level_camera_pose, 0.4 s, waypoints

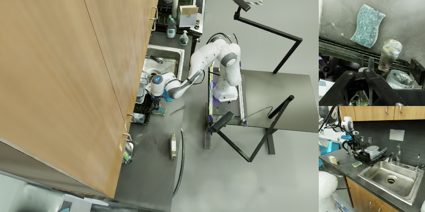R -16 1529 780, -3 100 -1, 6 0 -100, 59. Camera 1856, 1 89 45, 100 -1 0
R496882445497600499506500400059

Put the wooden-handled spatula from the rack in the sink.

R495893445497600500503500400058
